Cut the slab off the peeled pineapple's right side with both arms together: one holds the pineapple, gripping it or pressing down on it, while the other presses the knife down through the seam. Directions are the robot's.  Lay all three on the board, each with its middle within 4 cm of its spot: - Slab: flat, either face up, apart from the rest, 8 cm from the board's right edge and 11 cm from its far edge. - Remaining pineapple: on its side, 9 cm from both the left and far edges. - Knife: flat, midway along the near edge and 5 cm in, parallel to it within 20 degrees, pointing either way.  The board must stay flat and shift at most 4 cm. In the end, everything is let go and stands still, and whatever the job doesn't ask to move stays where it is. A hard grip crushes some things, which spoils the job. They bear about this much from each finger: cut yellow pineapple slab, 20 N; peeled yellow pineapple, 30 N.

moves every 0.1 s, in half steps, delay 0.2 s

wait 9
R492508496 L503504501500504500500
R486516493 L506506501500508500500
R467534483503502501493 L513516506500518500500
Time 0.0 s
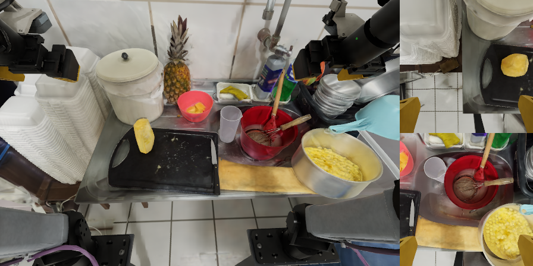C549 R568557343497587549600500506093 L420559336497588546600501505093

R451542477510502501493 L521520510502530499500
R460528479513504498500 L522516512503530498500
R463524484518508498493 L526510514508534497500
R463528491518510498493 L528510517509536496500
R454544485516510499500 L533516517508540497500
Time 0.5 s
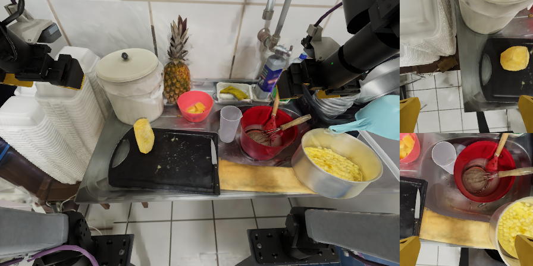C549 R559567338494588547600501510084 L422563336502590544600501494093

R471526493514512500500 L526508514508532497500
R473522496516514499493 L528508513509534496500
R469526497519514499493 L529510514509536496500
R455542487516512499500 L533518514508540494500
R473526492516514499500 L528508513507532496500
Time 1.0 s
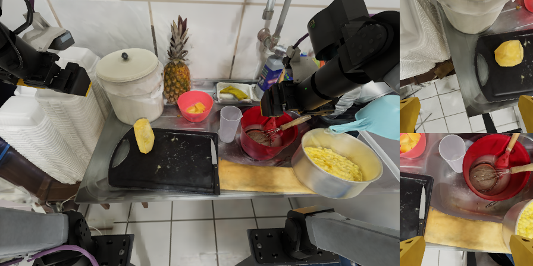C549 R549577333494587549599501510074 L426567338510590543597500476093

R474522498517516501493 L529510514507534496500
R469528497520516501493 L530514516507536496500
R458542487518514502500 L534522518506540494500
R472526494517514503500 L529518514506534494500
R476522499517518503493 L532516515506536494500
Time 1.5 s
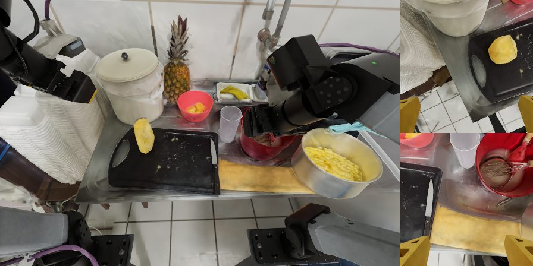C549 R539588327495586551599499512067 L428571339518589542592500460093

R467526498519518504493 L536518515506538494500
R453542488518514502500 L539522515504542492500
R471530495517514503500 L535518513503534493500
R474528500517518503493 L535518513504536492500
R467534500517518503493 L538518511504538492500
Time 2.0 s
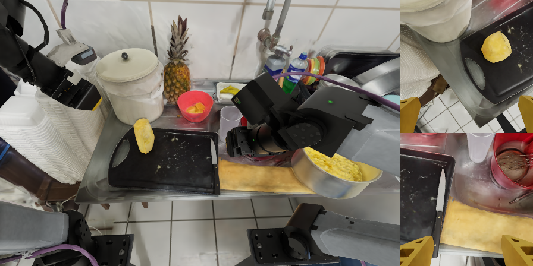C549 R530597322494584554599499512061 L432575340526589538583500444093

R453548490516514502500 L541524511504542492500
R468534495514514503500 L535518510502534492500
R470532498517516503494 L538522511503538491500
R465532497519516507494 L543526510503544491500
R466532496517512503500 L542522508503542491500
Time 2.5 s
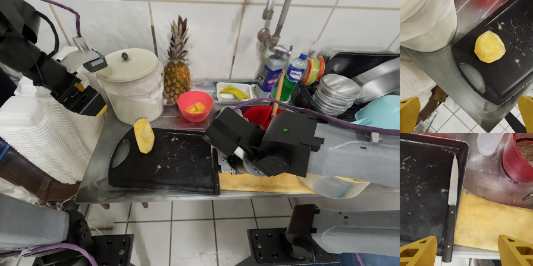C549 R522606319496582557600499508052 L435579342533589533572499430093

R477526498514512503500 L546528508503548491500
R484512506515514504500 L549530508503552491500
R493504507514512503500 L554536510502558489500
R503502508512508499500 L554540510501562490500
R508498509511508498500 L554538510502562489500
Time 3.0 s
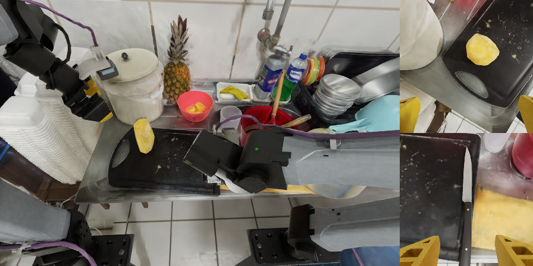C549 R515612316496580560600501506049 L441585344541588523551499414093

R510498508509506496500 L553532508504564488500
R512498507509506496500 L552522509507560488500
R512498507508504494500 L547514510507554488500
R511500505507504496500 L544508505504546488500
R508500504 L533500500501532487500
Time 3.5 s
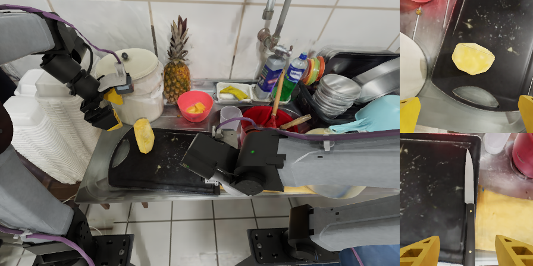C549 R515612317497578562600501503049 L447595347547588508518499402093

R506500501 L531498492498528489500
L529498490495524489500
L532500491495526489500
L532502486491524489500
L529500483491520489500
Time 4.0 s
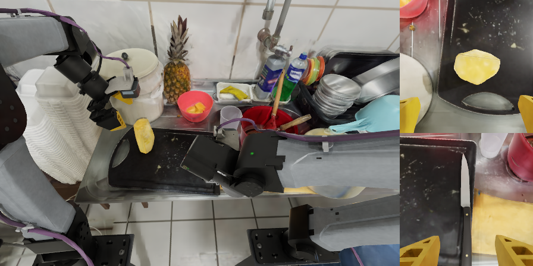C549 R516611318499577564600500502049 L450598350548587504502503400093

L528496481491520489500
L528496481489518488500
L526496481488514489500
L523494480488510489500
L522490478488508489500
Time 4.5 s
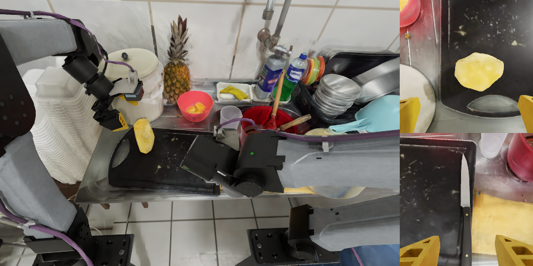C549 R516611318499577564600500502049 L451600351549587500492504400093

L519488478488506489500
L519488478488506489500
L521488477486504490500
L517490479487504492500
L514494481488502493500
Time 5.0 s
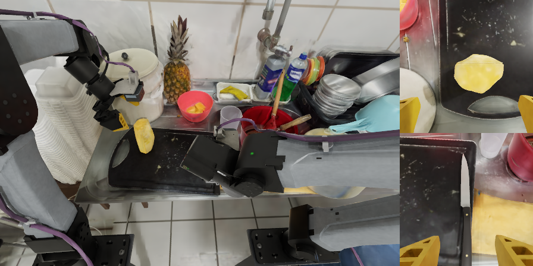C549 R516611318499577564600500502049 L452599351550586498490503401093

L507496486492502496500
L502500492
hold
hold
hold
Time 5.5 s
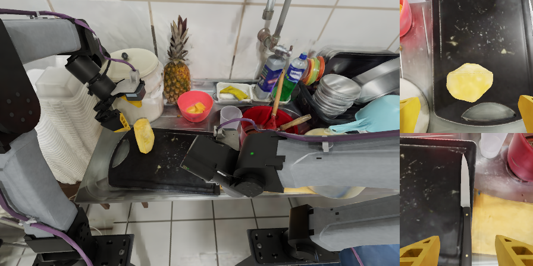C549 R516611318499577564600500502049 L454598348553585493489499401093

hold
R497510499 L503508501
R498520501 L507516500501498497500
R500546500499500498492 L518532498501498494500
R495560503499502503492 L524546496499498491500
R489546505502502506500 L522540500503498493500
R481532508503502512500 L513532508506496494500
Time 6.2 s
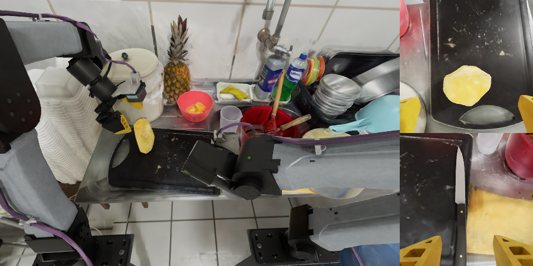C549 R519618317503578562600495502042 L456601346555583490488496401093

R475524509504502514500 L508530512507496496500
R478524510503502512500 L505538511506496498500
R481522508504502509500 L502542511504496499500
R483512507505502511500 L501538509
R483510507504502509500 L501536509
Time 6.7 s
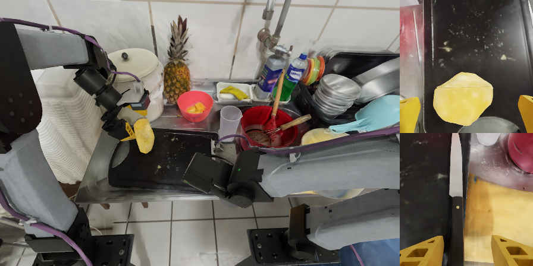C549 R518625317503578562600495502041 L458606346557582491487498401093

R486508507504502509500 L501534509
R487510506503502508500 L501536504
R490510507503502508500 L503538501
R490510507503502508500 L501540494496496501500
R490510507503502508500 L502544492493496500500
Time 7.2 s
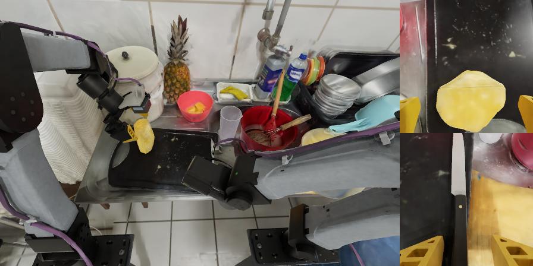C549 R518627317502578563600496502041 L458609348557582495487502401093

R490508507503502508500 L503542486490496499500
R490504507502502506500 L502540482488496501500
R492504506 L502540477486496500500
R493504504501502504477 L501538476486496500495
R493504504501502504477 L502538474483496499495
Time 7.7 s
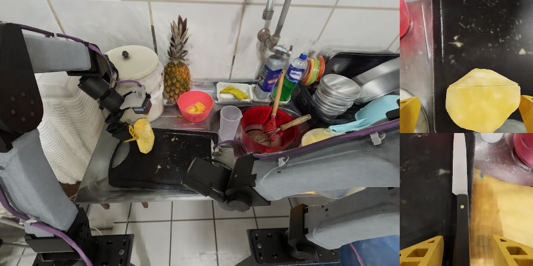C549 R517628317501578563600498501041 L458610350557582498487506401093

R495504503501502504488 L501538473483496499491
R497504502 L501536473483496499491
R498504501 L501536473483496499491
L500532474484498501491
L501530473484498501491
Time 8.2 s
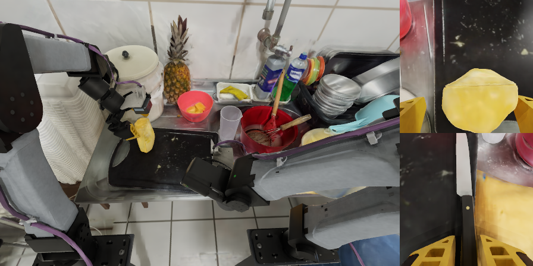C549 R516628318500577564600500501019 L458610351557582500488508401079

R501504497 L501528473481500501491
R502504496 L500526471481500501491
R502504496 L500520471483500499491
R503504498 L501516473484500501491
R503502498 L501516473484500501491
